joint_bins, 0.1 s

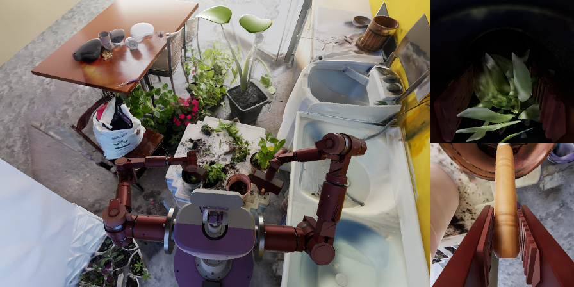R joints 39 84 -60 -110 138 37 79, 314 -255 139, -8 3 -100, -42 -91 1, 15. L joints 20 70 -2 -102 -71 89 -53, 413 152 40, 0 0 -100, -49 -87 0, 40. Camera -193 -12 1383, 55 4 -84, 8 -100 1

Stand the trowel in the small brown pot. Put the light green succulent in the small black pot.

128 128 128 128 128 128 129 0 128 128 128 128 128 128 128 101
